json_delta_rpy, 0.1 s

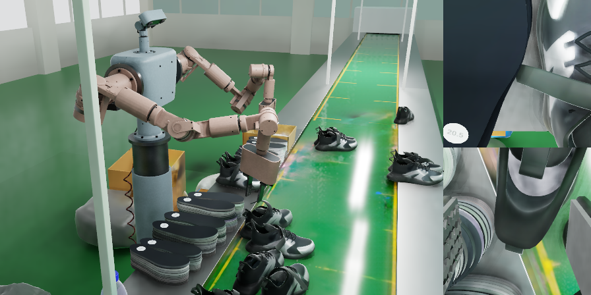R 534 -195 142, -15 9 -98, 93 -33 -17, 44. L 429 337 180, -5 0 -100, 0 -100 0, 81. Camera 948 -1676 890, -32 88 -34, 94 34 0

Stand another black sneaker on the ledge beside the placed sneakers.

{"right": {"position": {"x": 0.9, "y": 1.1, "z": 0.0}, "rotation": {"roll": -0.1, "pitch": 0.0, "yaw": 0.2}, "grip": 0.52}}
